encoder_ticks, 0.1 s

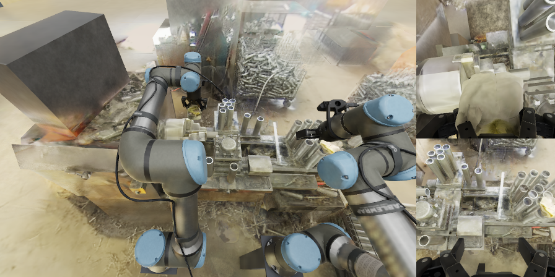R joints -73 -54 -110 -79 83 14, 373 -341 1348, 48 0 -88, 2 -100 1, 88. L joints -89 -113 -65 -94 91 7, 649 155 1231, 0 0 -100, -12 -99 0, 66. Camera -62 65 1857, 64 1 -77, 3 -100 1
1221,1433,791,1151,2989,2209,88,1032,767,1307,979,3083,2129,66

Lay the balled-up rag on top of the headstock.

1221,1433,791,1151,2989,2209,88,1057,772,1388,898,3085,2201,25
